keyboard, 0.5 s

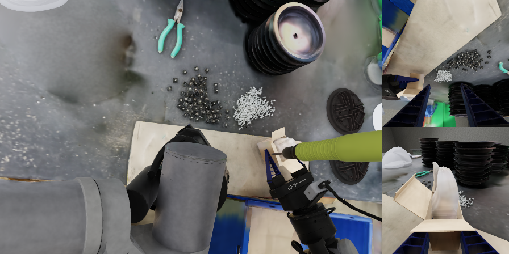R 451 644 49, -37 15 92, 93 -1 38, 42. L 222 549 41, 39 88 26, -59 2 80, 55. Camera 698, 33 93 14, 94 -33 0

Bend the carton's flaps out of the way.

R> d97 f4 w112 e17 j1 x5
